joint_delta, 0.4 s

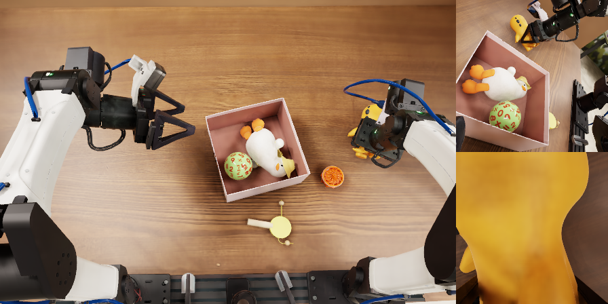R joints -11 98 54 -31 3 13, 328 -326 28, 23 -10 -97, -42 -91 -1, 58. L joints 2 97 75 -64 68 46, 316 106 218, 5 -93 -36, -73 -28 62, 93. Camera 64 29 785, 31 -1 -95, -2 -100 1

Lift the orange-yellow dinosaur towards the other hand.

R499472535450503498459 L500500500500500500501
